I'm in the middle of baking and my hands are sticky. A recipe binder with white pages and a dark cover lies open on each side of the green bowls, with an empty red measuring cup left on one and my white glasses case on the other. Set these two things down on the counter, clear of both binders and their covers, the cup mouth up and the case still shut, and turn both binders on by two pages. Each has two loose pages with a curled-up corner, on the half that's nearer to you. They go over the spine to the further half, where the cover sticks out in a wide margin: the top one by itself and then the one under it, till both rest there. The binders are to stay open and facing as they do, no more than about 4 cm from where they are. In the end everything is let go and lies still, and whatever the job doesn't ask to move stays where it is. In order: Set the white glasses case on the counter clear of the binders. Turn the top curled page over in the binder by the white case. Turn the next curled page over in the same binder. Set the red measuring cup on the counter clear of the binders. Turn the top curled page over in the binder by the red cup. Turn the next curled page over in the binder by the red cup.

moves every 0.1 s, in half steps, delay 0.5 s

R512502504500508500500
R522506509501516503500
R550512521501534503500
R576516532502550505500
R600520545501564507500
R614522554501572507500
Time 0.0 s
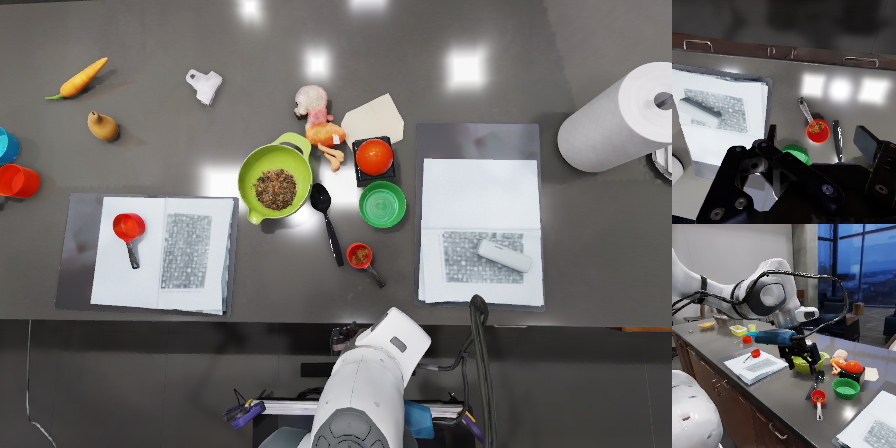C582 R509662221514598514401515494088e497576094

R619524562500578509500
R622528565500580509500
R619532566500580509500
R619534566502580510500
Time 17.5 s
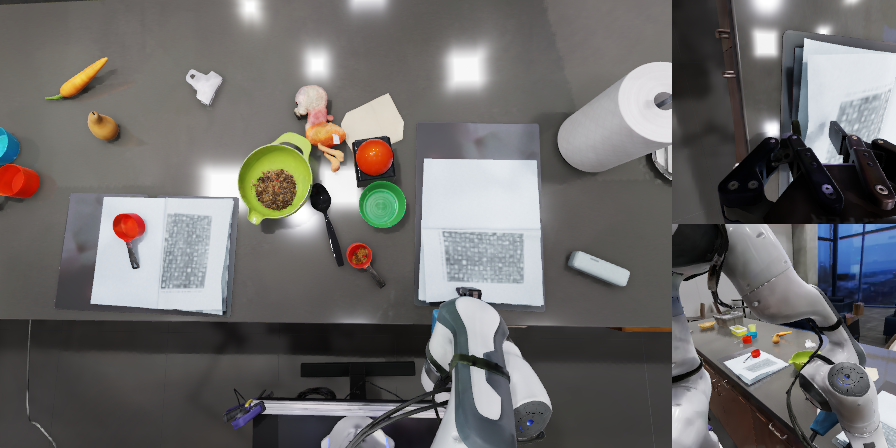C582 R560710230501591541501459591039e508567154

hold
R500502509
R499502515
R498502521
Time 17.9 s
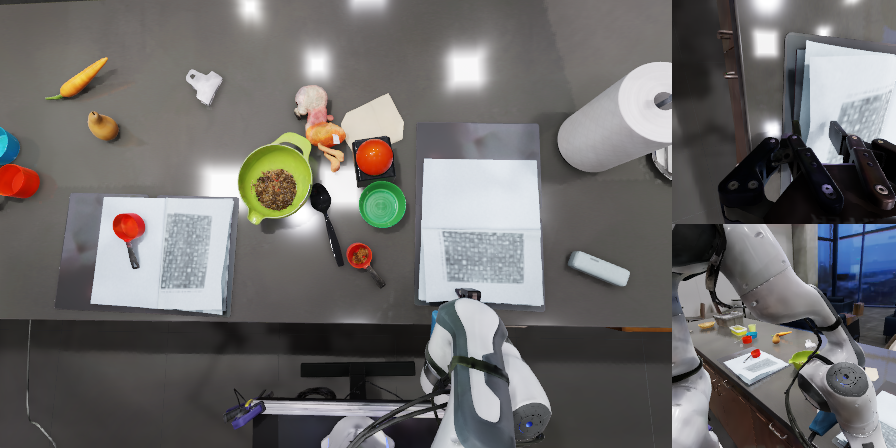C582 R560710230501591541501459591039e507567154

R499502529
R500502530
R502502530
R502502526
R503500524
R504492522
R505484525
R504470527
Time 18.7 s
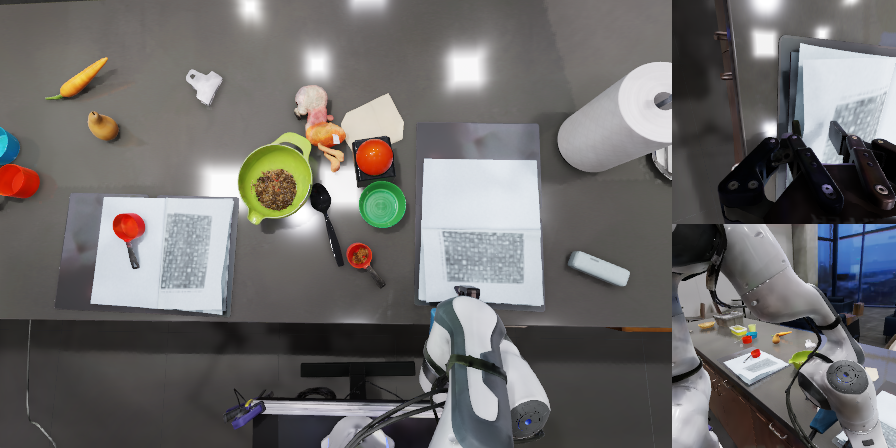C582 R559709232501591542501458591039e507567154

R503458529
R500442534
R500432536
R497422541
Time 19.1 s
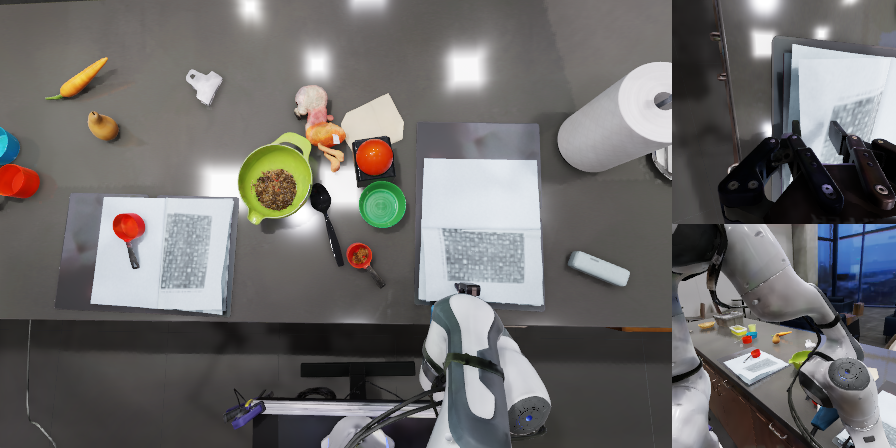C582 R560708234501591541501459591039e507567153

R498418544
R498414555499502502500
R502414566
R502418587489504499490
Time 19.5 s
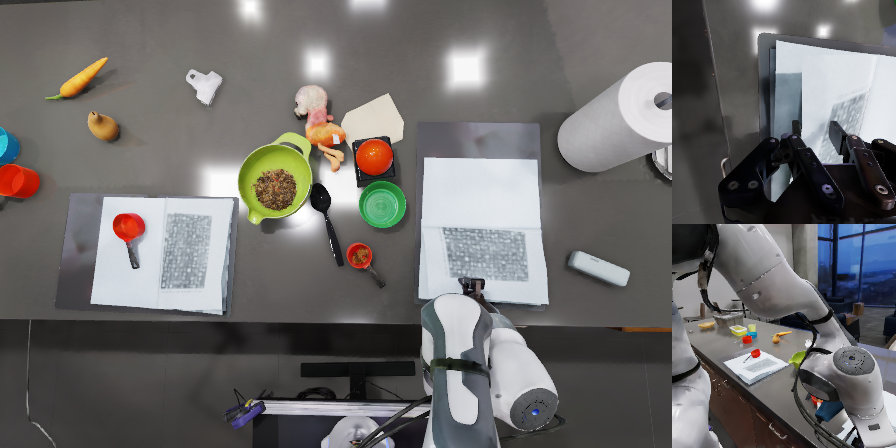C582 R561702238503591541501459591039e505566150

R503424603479504496490
R506444607471506496485
R510464607466506496493
R518484604462506496494
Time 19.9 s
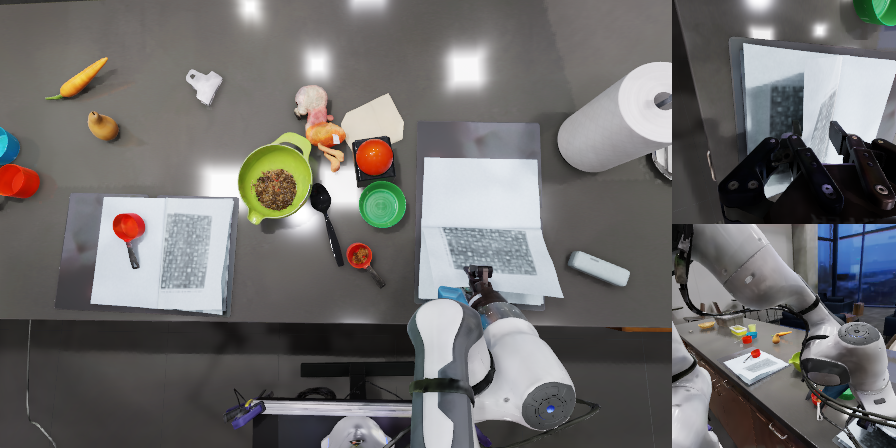C582 R560689246504591542501458591039e502565145

R524506607459506497500
R528518611459506497500
R528524616461506498500
R527534618462504496500
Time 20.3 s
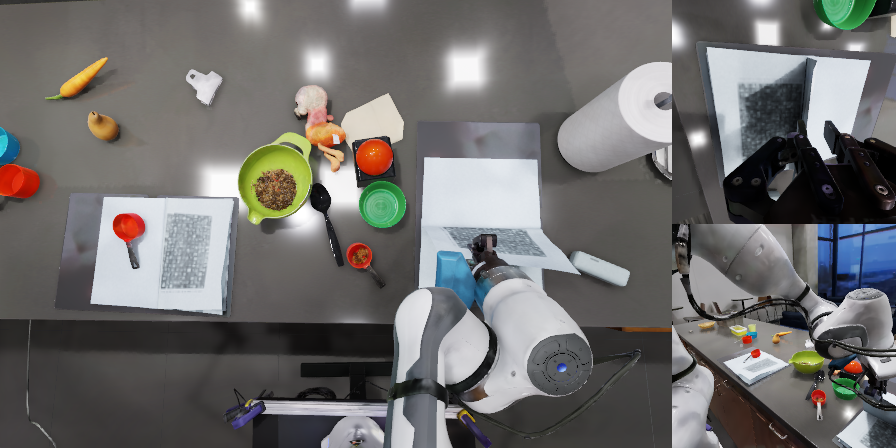C582 R558675259507594534500466594021e501566147

R523540620462504496500
R520546618462504496500
R521556617463504494500
R522562615463504494500
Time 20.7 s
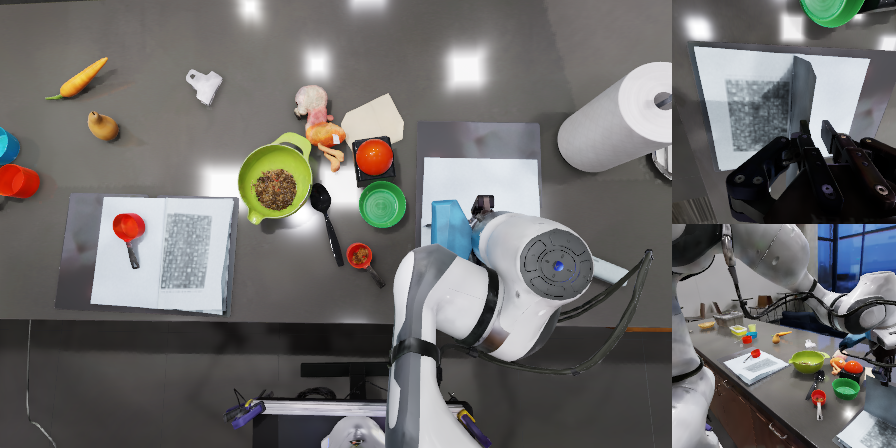C582 R558673272511598517501482598022e507569158

R524568611465504493500
R524548598468504492517
R523526586470504493517
R516510531482504495515
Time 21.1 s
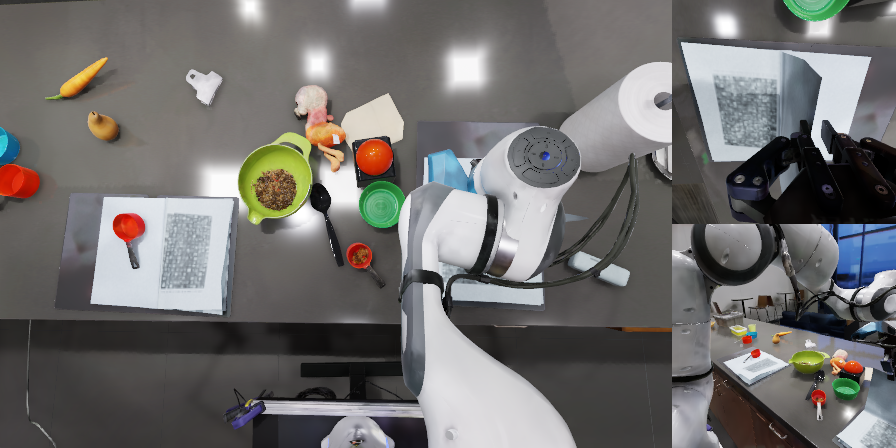C582 R558675286513599501501499600022e514577175

R511504483496504498506
R505504437504502500500
R501504406511502501500
R492504385513502505500
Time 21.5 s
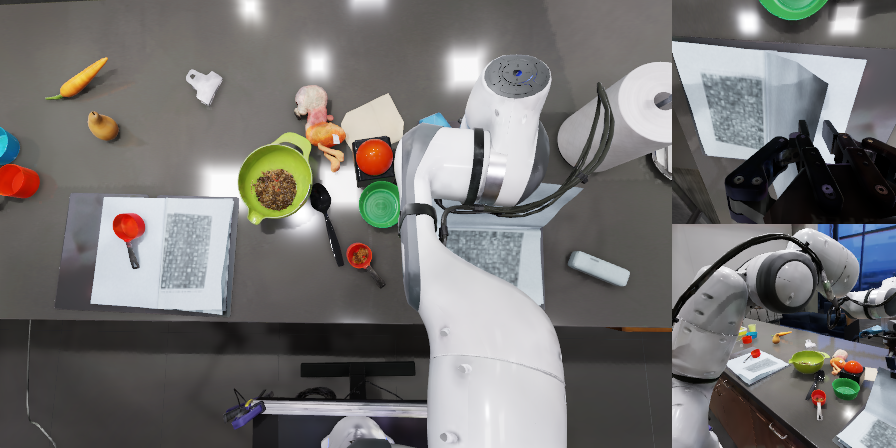C582 R558681298515598487500513599033e518588190

R482508374515502506500
R481510393511502506500
R476512393512500506500
R475514395514498507500
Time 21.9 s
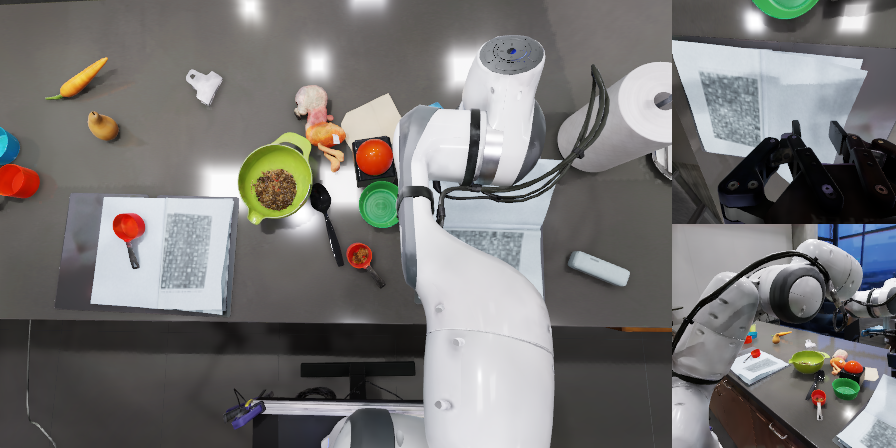C582 R558680298516598488500512599040e518589191

R476516389516498508500
R482514408512498506500
R484512404512498506500
R483512403512496506500
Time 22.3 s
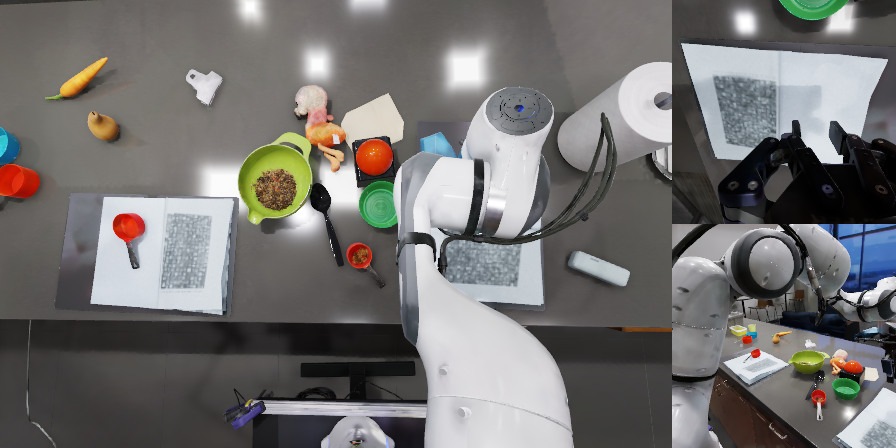C582 R557680284514599494502506600040e515578178

R480514395515496506500
R486510414513496505500
R484514413513498505500
R481520411515498506500
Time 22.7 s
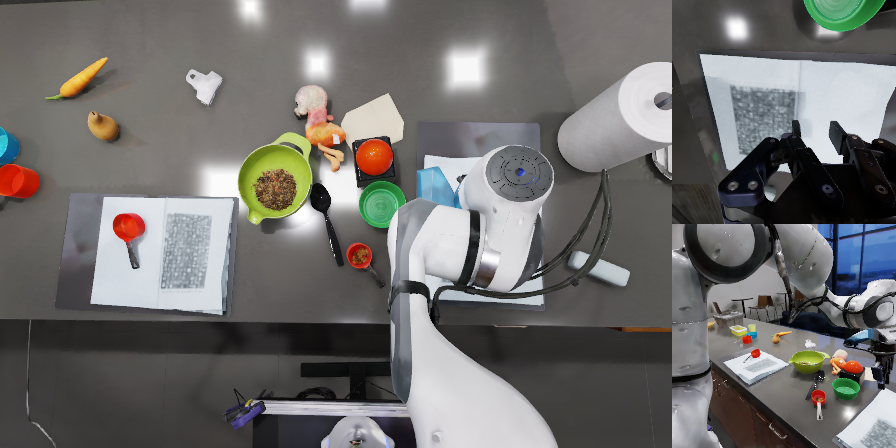C582 R554681272512599501502499600040e510571166

R480528404517496506500
R487524421513496505500
R486532423514496503500
R481540427516498504500
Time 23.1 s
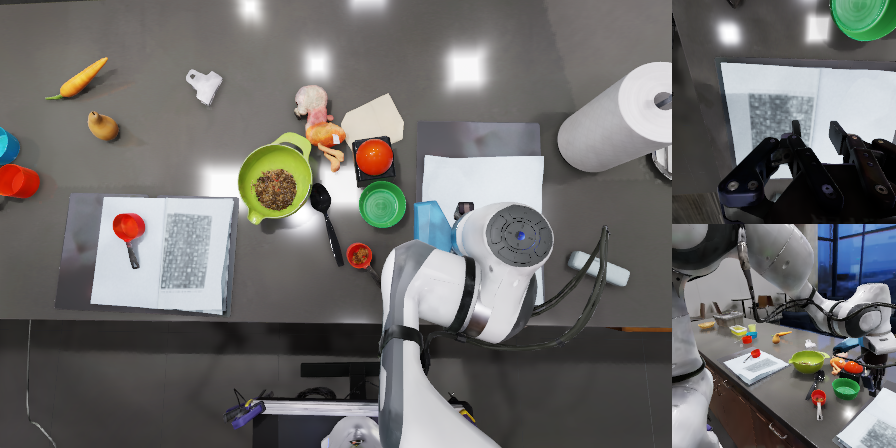C582 R551682261509599508502492600040e505567155

R475550422518496505500
R480542438514496503500
R478548442514496503500
R476554447516496504500
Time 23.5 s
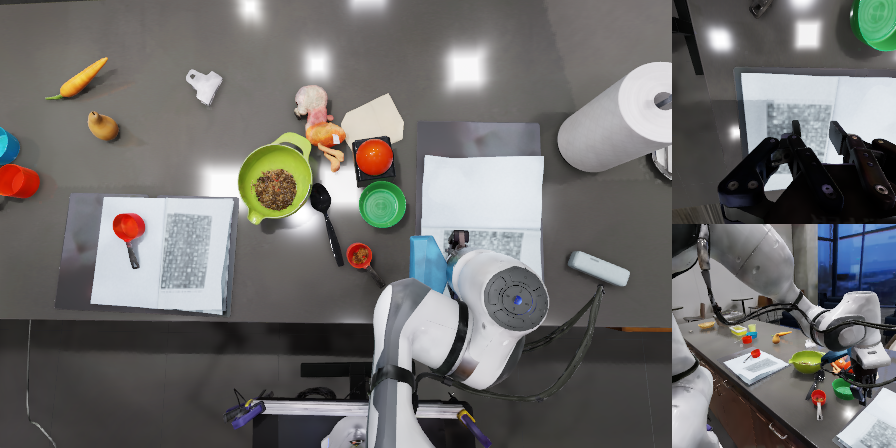C582 R549686250507599515502485599040e501565146

R472564445518496505500
R479552458512496502500
R484550462511496501500
R486546470511496501500
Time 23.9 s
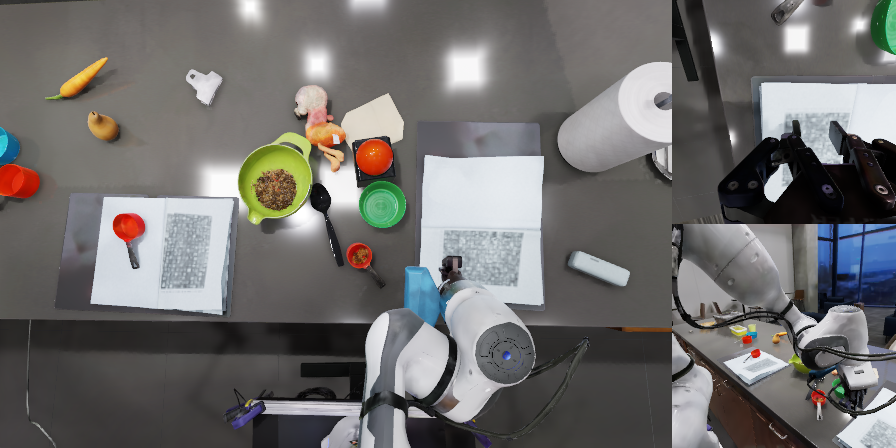C582 R546693240504597522503477597040e498565141

R488546476510496503500
R495536484
R504538493
R508536502
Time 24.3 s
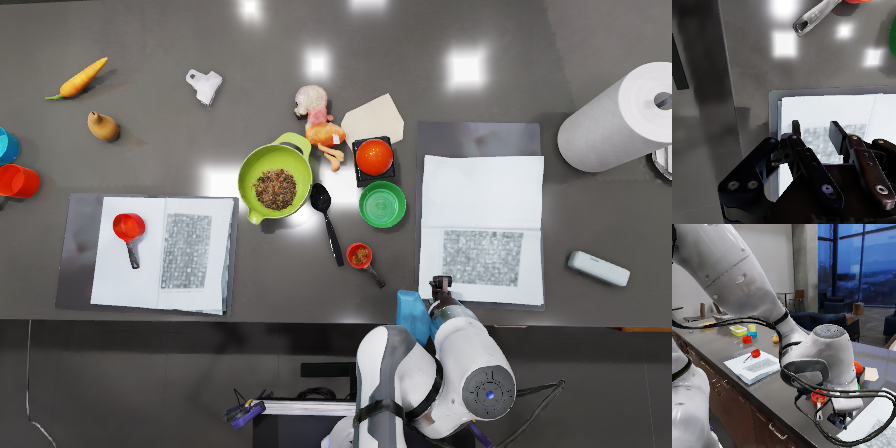C582 R542701233502595530503470595040e500565139

R511538506
R512534508497498494500
R516532513497498494500
R519530515497498494500
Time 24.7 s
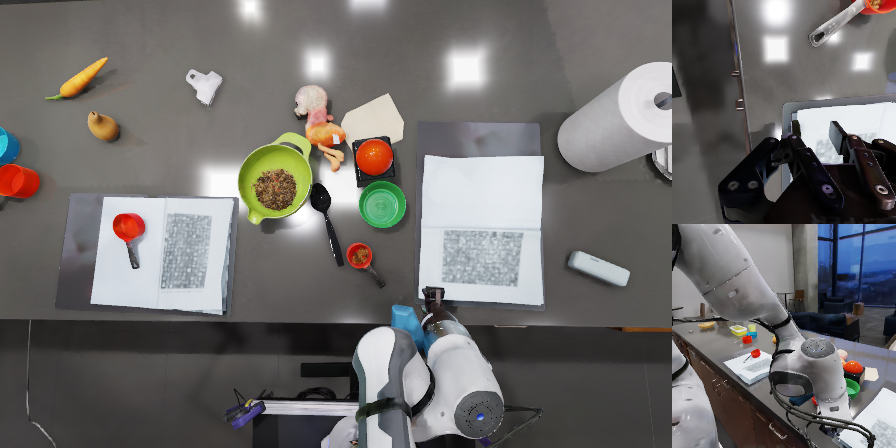C582 R539705230499594535504465594040e503565139

R521530515497498494500
R521530515497498494500
R521526515497498494500
R521522515497498494500
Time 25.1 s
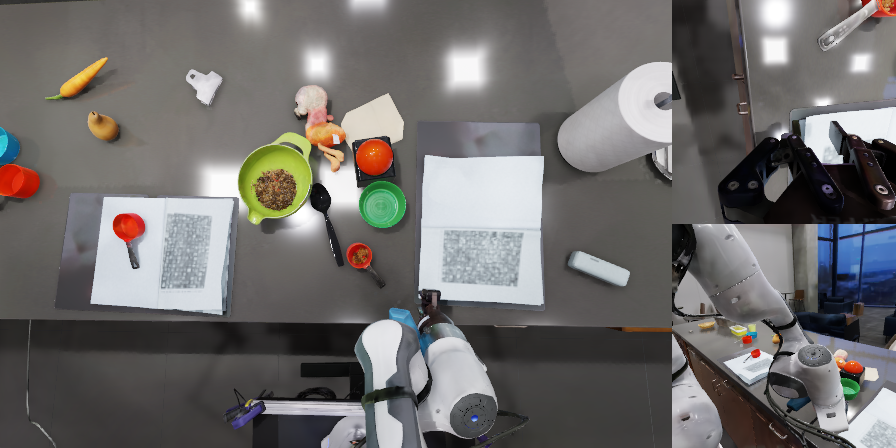C582 R538709229499594535504465594040e504565142

R521516515497498494500
R520512513498498495500
R519510512
R519508512
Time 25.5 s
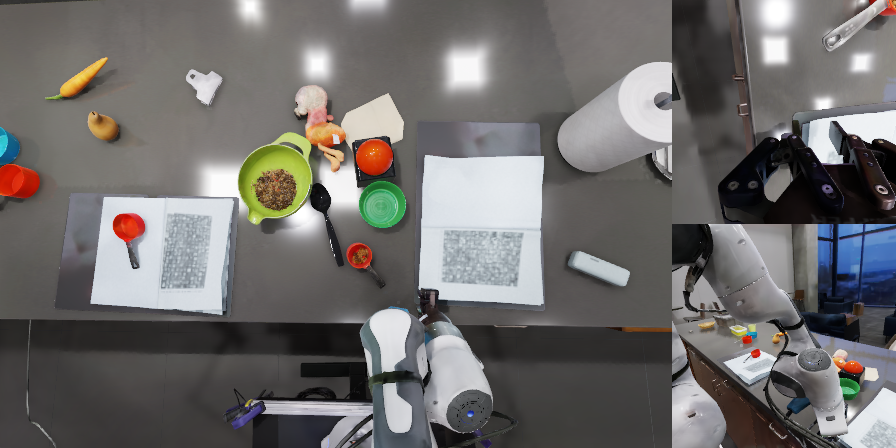C582 R538711229499594535504465594040e505566147

R517508511
R512508508
R505506503
hold
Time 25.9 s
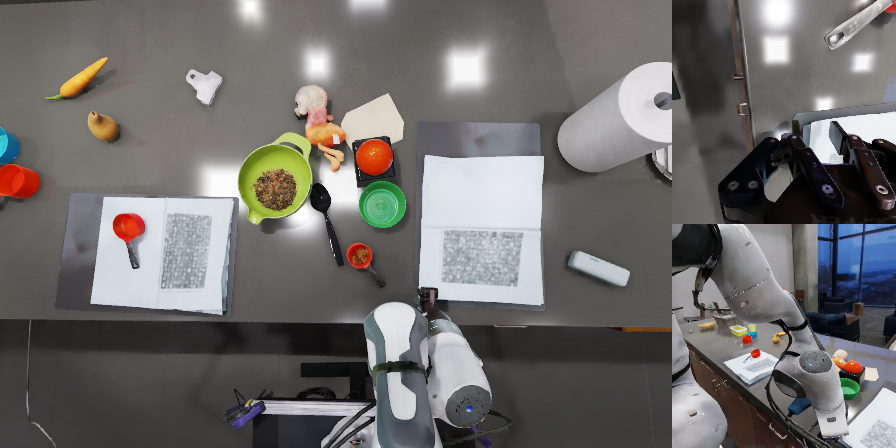C582 R538712229499594535503465594040e505566150

hold
R498496499
R498494499
R498494499
